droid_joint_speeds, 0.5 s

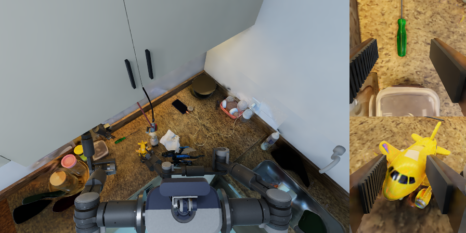R joints -46 113 2 -69 -8 61 60, 436 249 53, 68 51 -52, 65 -75 11, 42. L joints -126 -79 87 -103 -31 127 44, 532 463 158, 18 -28 -94, -84 -54 0, 54. Camera -87 35 1383, 53 -1 -85, -2 -100 0

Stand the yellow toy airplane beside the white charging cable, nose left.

[0.03, -0.01, 0.01, -0.08, 0.03, 0.07, -0.02, 0.50, 0.00, 0.00, 0.00, 0.00, 0.00, 0.00, 0.00, 0.26]
